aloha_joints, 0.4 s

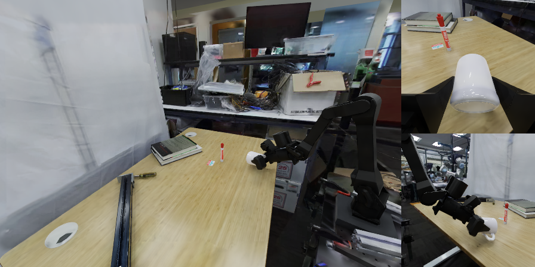R joints -15 107 33 41 0 -1, 408 -112 65, 81 -22 -55, -26 -97 1, 68. Camera 181 636 545, 58 -71 -40, -78 -62 -4
[-0.270, 1.870, 0.578, 0.711, -0.006, -0.011, 0.79]

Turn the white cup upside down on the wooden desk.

[-0.267, 1.775, 0.843, 0.046, -0.004, -0.010, 0.75]
